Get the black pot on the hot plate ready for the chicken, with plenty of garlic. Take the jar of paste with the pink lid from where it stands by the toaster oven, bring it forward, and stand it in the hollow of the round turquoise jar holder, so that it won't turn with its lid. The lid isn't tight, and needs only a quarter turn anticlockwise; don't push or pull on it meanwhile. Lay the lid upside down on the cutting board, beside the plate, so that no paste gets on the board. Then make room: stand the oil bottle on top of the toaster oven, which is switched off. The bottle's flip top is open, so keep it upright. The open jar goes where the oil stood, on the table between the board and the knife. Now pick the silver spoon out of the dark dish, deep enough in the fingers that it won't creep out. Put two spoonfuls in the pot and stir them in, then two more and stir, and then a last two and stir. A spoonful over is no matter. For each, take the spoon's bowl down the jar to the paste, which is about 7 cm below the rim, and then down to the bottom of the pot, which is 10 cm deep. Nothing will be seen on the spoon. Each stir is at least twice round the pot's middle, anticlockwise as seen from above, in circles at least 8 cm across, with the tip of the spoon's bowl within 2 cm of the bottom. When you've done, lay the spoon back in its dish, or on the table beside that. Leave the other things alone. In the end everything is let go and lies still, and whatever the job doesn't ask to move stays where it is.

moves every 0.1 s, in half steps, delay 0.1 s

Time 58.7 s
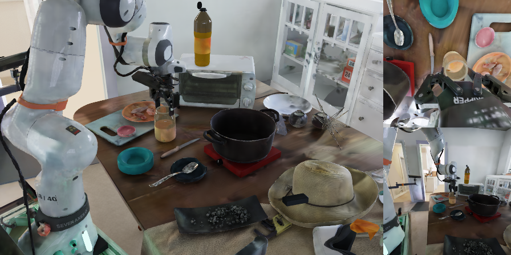C530 R473661558501600500428500569085e440535460

R499492499
R499484499
R497456497
R496432493
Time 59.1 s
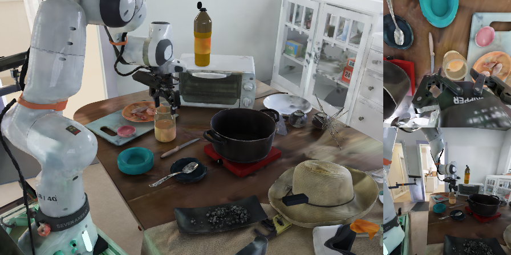C530 R473660559501600501428500569089e440534459

R493424446499500501500
R491424400494502503500
R488446342496504504500
R488468297496504504500
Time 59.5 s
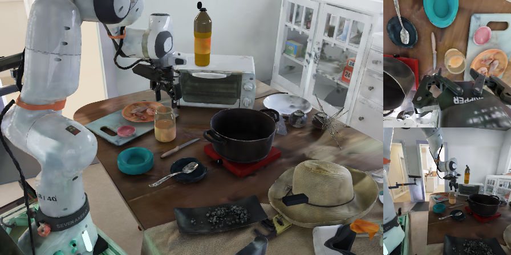C530 R475651551502600500429501571089e435529451

R490500268496506504500
R491520261500506503500
R494542264503506503500
R495556271504506501500
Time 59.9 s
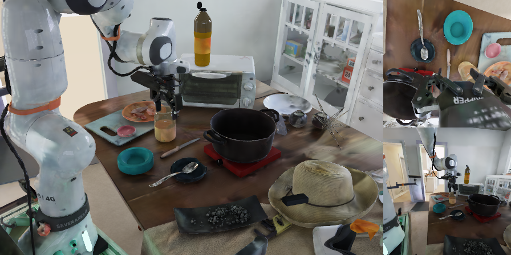C530 R477655520500600498432502573089e428524437

R496562288504506501500
R498564303504504501500
R497556336
R494546361504502501500
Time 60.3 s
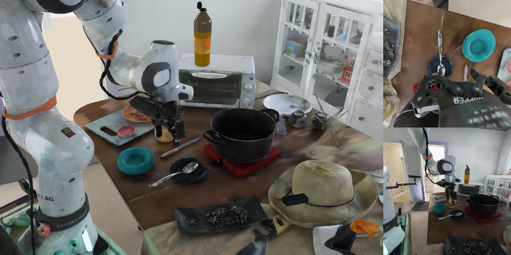C530 R479666494499600498434501575089e424521429

R492532398
R493520424504502499500
R493508452
R492500468
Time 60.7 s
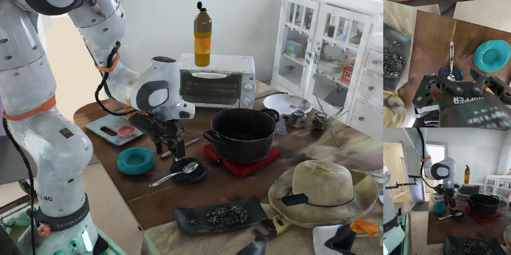C530 R479670485499600499435501576089e424521426

R494494477
R494492480
R494494480
R494494480
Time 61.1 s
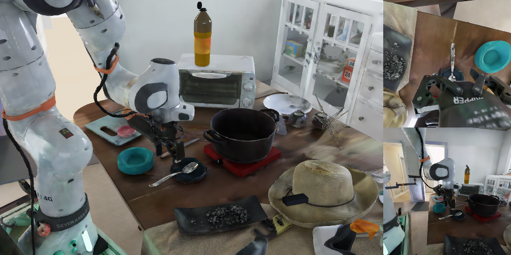C530 R479670484500600499435501576089e423521425

R494496483
R494496489
R496496496
hold
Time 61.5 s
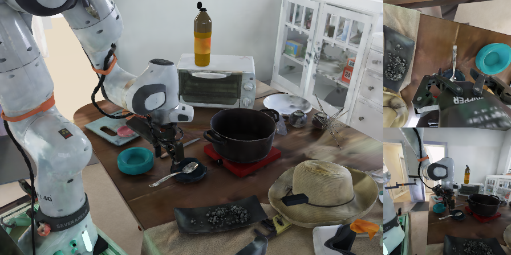C530 R478669482500600500435500576089e421521424

R499500504
R499502504
R500504503
hold
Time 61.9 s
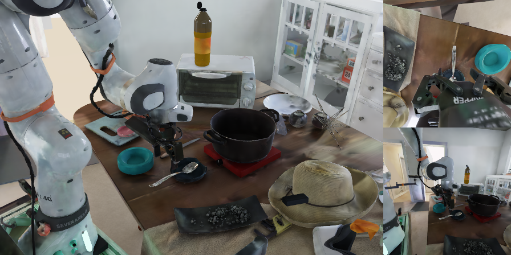C530 R478669482500600500435500576089e421521423

hold
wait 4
R500510500499500501460
R500516500499500501460
R496532499500500500460
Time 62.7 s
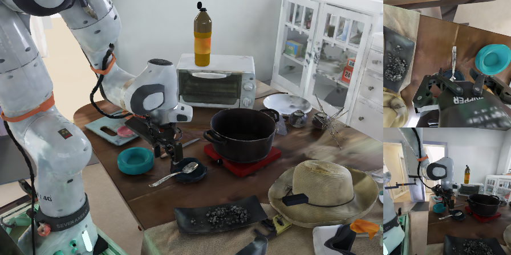C530 R478670482500600500435500576071e422521425

R493546496500500500468
R487562490500500500478
R481574488499500501487
R481574488
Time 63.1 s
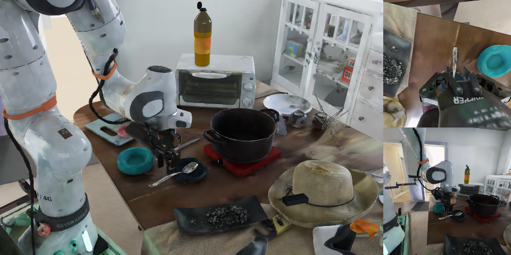C530 R476678481500600500435500576044e427522430

R483572489
R487556493
R490542496
R494524497
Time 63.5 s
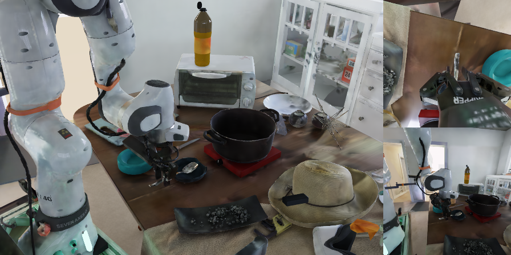C530 R474686479499600500435500576044e434524436

R497512500
R500504503
hold
R501498504
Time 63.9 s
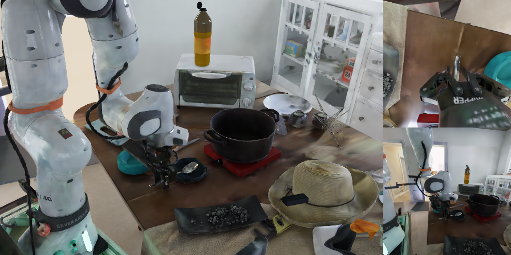C530 R474687479499600500435500576044e436525438

R501498504
hold
hold
hold
hold
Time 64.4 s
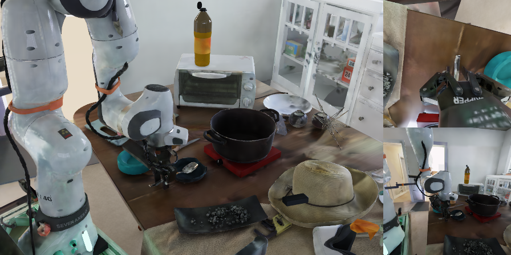C530 R474687479499600500435500576044e436525438

hold
hold
hold
hold
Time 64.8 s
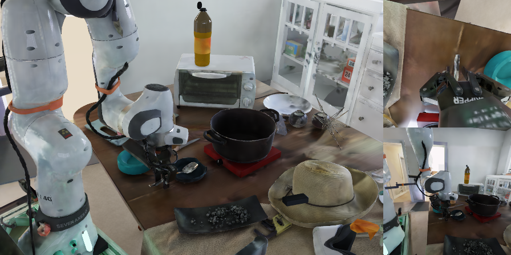C530 R474687480500600500435500576044e436525438

hold
R499500499500500500460
R499500499500500500460
R499500499500500500460
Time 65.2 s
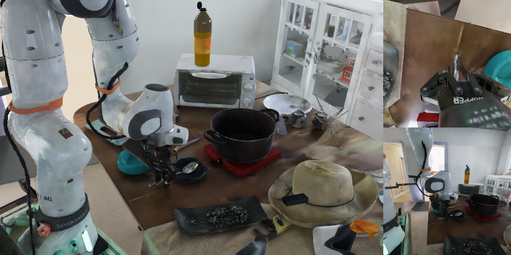C530 R474687480500600500435500576032e436525438

R499500499500500500468
R499500499500500500478
R499500499500500500485
R499500499500500500485
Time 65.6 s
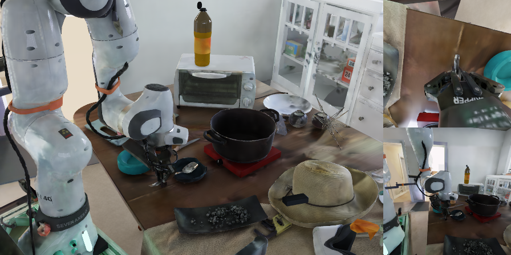C530 R475687480500600500435500576015e434524436

R499500499500500500485
R499492499
R499484499
R499456499
R499428499
R501392504494492500490
R503364508489486497490
R513348521477468495490
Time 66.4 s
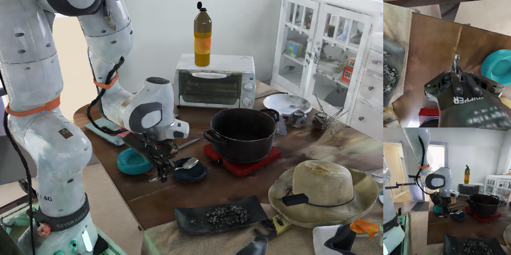C530 R475675481499600496431503573015e426522429

R519344529467456491490
R526348539456444488490
R531354546449438487490
R534362555443432487490
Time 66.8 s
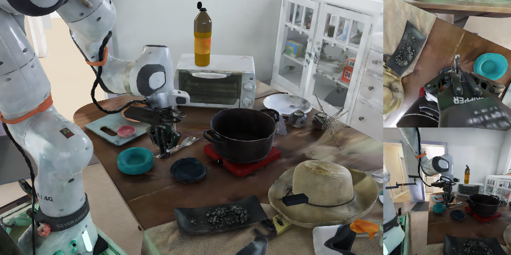C530 R479656485508598480417518553015e417521422

R534370560440430490490
R534378569438428493490
R533388579436428494490
R530400593433426494490
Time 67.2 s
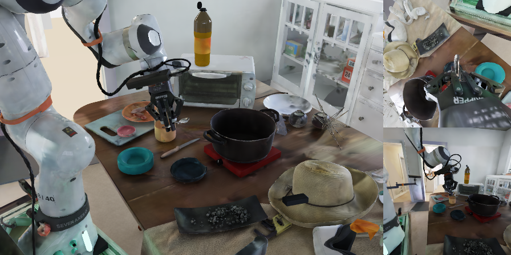C530 R484636493528587459408536514015e417521426

R528410604433428494490
R522420618433428494490
R517428627433430494490
R513438637432430496490
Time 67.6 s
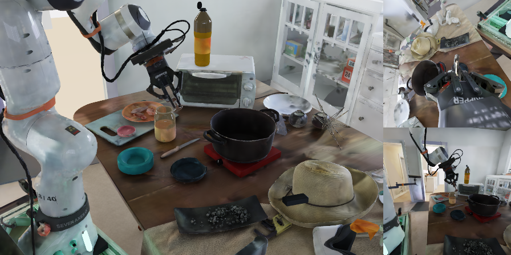C530 R489622507552569450415541467015e422523437

R507446646432432496490
R504456651433432497490
R503464656435434496490
R501470646438440496490
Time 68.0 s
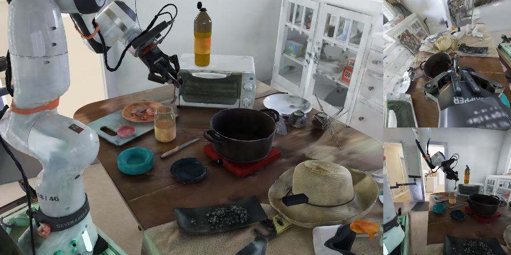C530 R491613529575549456438530428015e427528451

R498474634441444496490
R498484612448454497490
R496492593455462498490
R497504564467476499490
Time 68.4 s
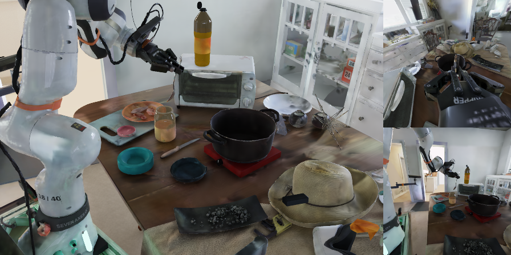C530 R491610547588536469462513408015e429533461

R497512541475486501490
R496512521483494503490
R495508511486498503490
R493502504490500504490
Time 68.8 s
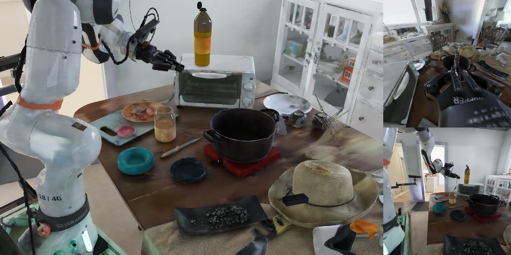C530 R492612552590532472468507405015e429535464

R492498503492502503490
R492498500492502503490
R492498500492502503490
R493500502493502504490
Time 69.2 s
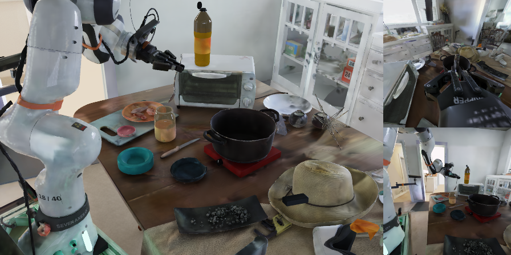C530 R491611552590532472469505405015e429535465

R494504500496502504490
R499504499
R500506497
R500504494
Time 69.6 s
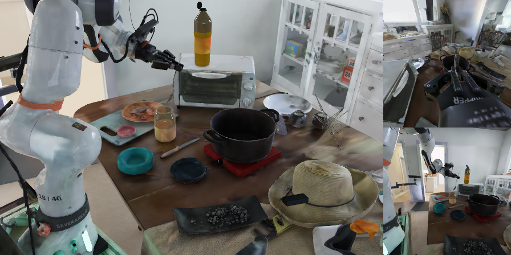C530 R491611553590532471468503405015e430536466

R500504494
R500502494
hold
hold
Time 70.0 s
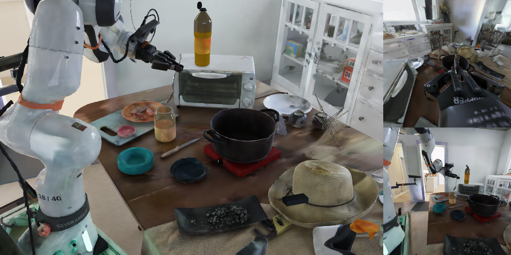C530 R491612552590533470467502405015e430536466

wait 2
R496506501
R494516503
R487536507
R480556512
R472582515
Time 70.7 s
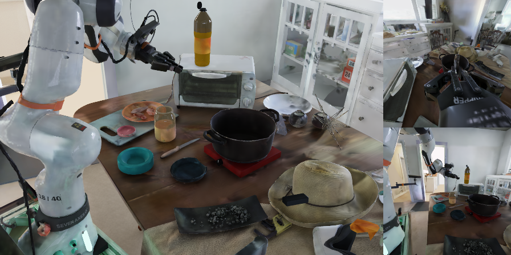C530 R490614553589533470468501405015e430537467

R469596518
R469598518
R471590519
R478568515503500494490
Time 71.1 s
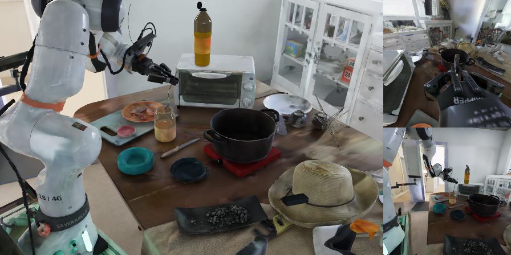C530 R485630553589535470467500405015e431542473

R482550510503500494490
R490528507504498493490
R494514506504498493490
R499496504504498493490
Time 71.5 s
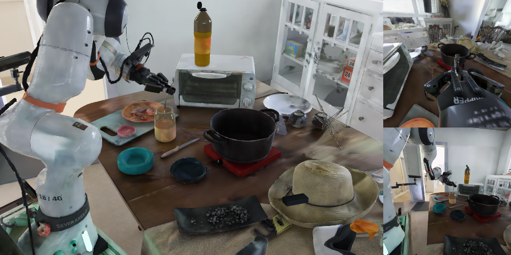C530 R483635553588535469467500406015e432544476

R501486504504498493490
R507464501504498493490
R514444497503498491490
R524408492503498491490
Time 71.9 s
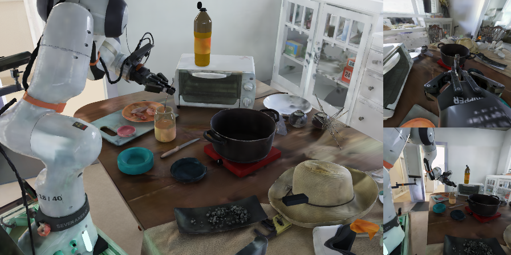C530 R483633554589535469467501406015e431543475

R534380488501498493490
R553356479
R569344472
R601372450
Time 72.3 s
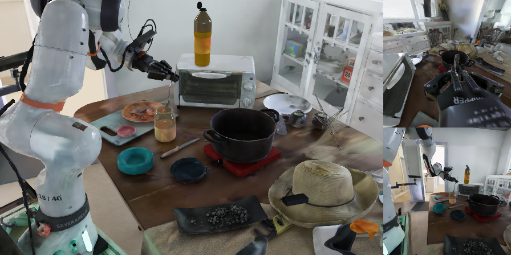C530 R491613552589533468466503406015e431537467

R629406432
R653454419500494500490
R667484413499492499490
R668498412499490499490
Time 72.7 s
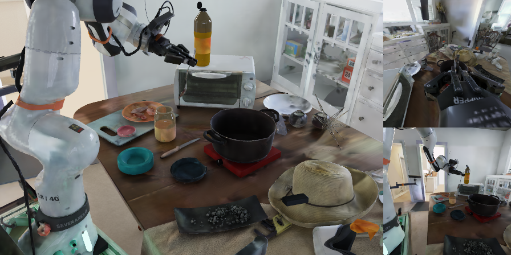C530 R510604543588534466463503407015e433532459

R664502413499488496490
R660502415500488497490
R655500416500488497490
R639532425499490499490
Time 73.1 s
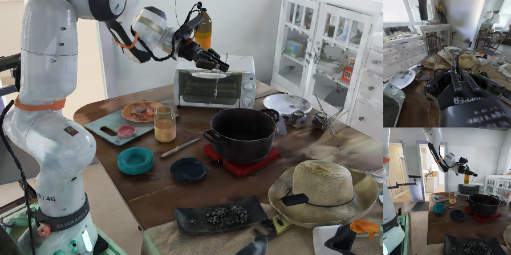C530 R539604529588533467464503407015e438530452

R622562434499490499490
R574610460499490499490
R536648485499490499490
R509658505501492499490
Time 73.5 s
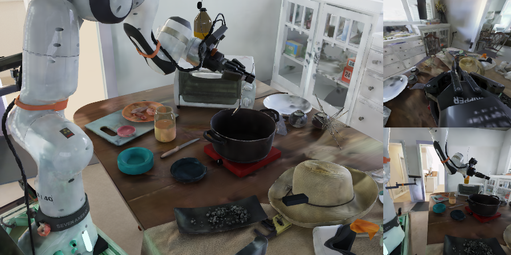C530 R552614521588533467465502406015e443532452

R499652513501492499490
R500614514503492497490
R502582513503492497490
R503546514504494496490
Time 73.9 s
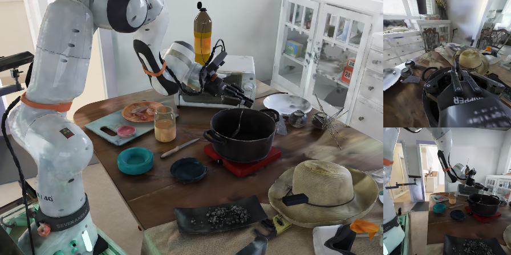C530 R551635521588534467465500406015e449537458

R504524513504494496490
R506498514504494496490
R506480514504494496490
R504448513504494496490
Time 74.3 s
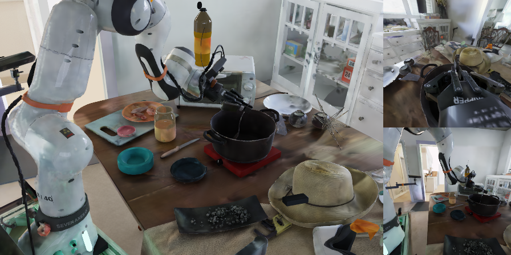C530 R551636521589534468465502406015e449538459

R503422511503494497490
R499380507501494499490
R494350503
R462344513
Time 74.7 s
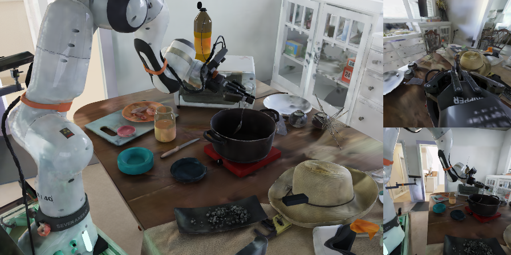C530 R553623523589532468466503406015e446535456

R430352527
R384400549
R351444565
R334482571
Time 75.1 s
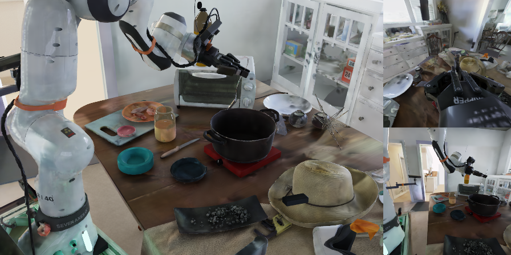C530 R537603531589534470467504406015e437529451

R332502574
R339504572
R346504574
R353514578
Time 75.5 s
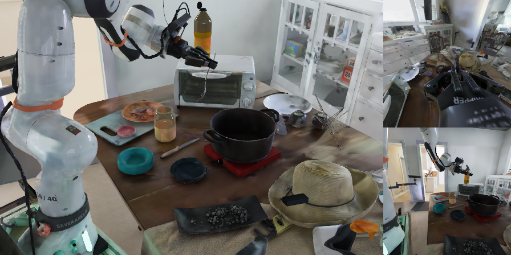C530 R514603541590534471469502405015e432530454

R356524581
R376562572
R394596561
R426624545
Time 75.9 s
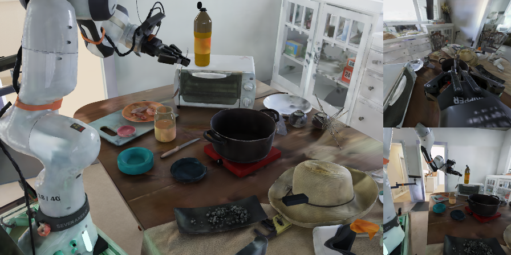C530 R491610551590534472470502405015e429534463

R448638534e497562586
R467626523501504496490e497558575
R475608517503504494490
R480578512503504494490
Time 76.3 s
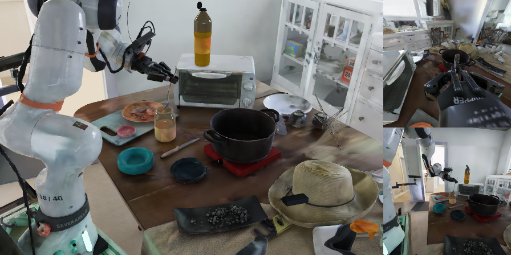C530 R485628554589534471469500405015e430540472

R485554507504502496490
R490530504503502494490
R494514503503502494490
R497504503504502493490
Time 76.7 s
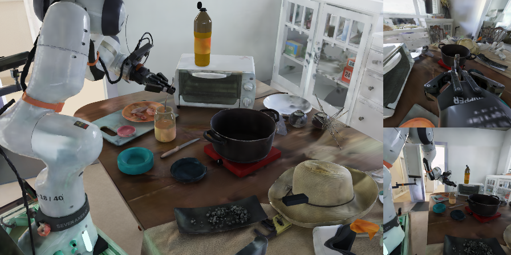C530 R483635554589534470468500405015e430544476

R500500503504502493490
R500500503503502494490
R500500503503500494490
R500500503503500494490
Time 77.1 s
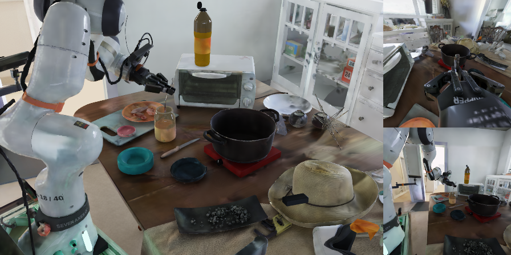C530 R483635554589534470468501405015e430544476

hold
hold
hold
hold
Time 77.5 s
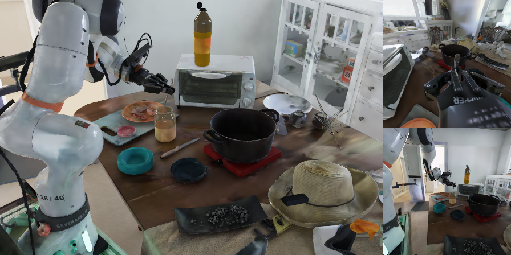C530 R482635554590533471468502405015e429544476

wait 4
R501494499
R504486496
R510466493
R514446491
R525412488
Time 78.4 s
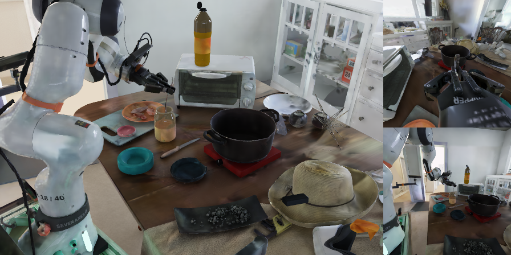C530 R483633554590532470467503406015e428543475

R535382484
R552360475
R567348465
R599374446
